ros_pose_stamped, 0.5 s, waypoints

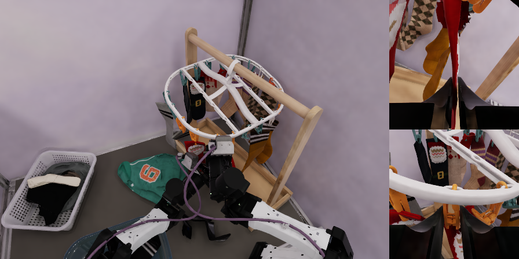R 327 -266 389, 91 -36 19, -37 -93 2, 19. L 302 -283 269, 31 -91 28, -90 -18 40, 5. Camera -121 -16 1013, 62 -24 -74, -38 -93 -1
right_pose: {position: {x: 0.3269, y: -0.2656, z: 0.3892}, orientation: {x: 0.627, y: -0.111, z: 0.756, w: 0.152}}
right_gripper: {position: 0.0186}
left_pose: {position: {x: 0.3015, y: -0.2833, z: 0.2694}, orientation: {x: 0.553, y: -0.236, z: 0.535, w: 0.594}}
left_gripper: {position: 0.0050}

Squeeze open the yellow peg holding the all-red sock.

right_pose: {position: {x: 0.3261, y: -0.2683, z: 0.3911}, orientation: {x: 0.623, y: -0.123, z: 0.758, w: 0.150}}
right_gripper: {position: 0.0046}
left_pose: {position: {x: 0.3001, y: -0.2811, z: 0.2792}, orientation: {x: 0.541, y: -0.234, z: 0.542, w: 0.599}}
left_gripper: {position: 0.0000}
